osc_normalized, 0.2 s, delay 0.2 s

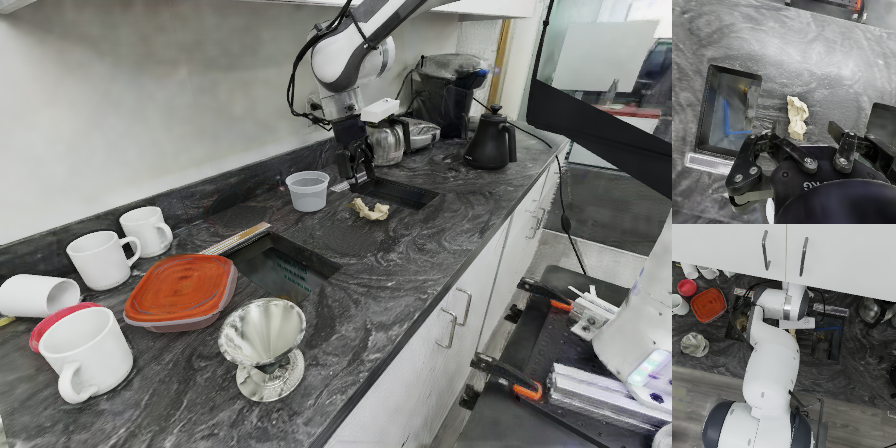R 570 -9 90, -27 -6 -96, -23 97 0, 87. Camera 134 575 402, 59 -64 -50, -75 -66 -4

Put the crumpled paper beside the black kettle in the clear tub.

[0.000, 0.000, 0.000, 0.000, 0.000, 0.000, -0.99]
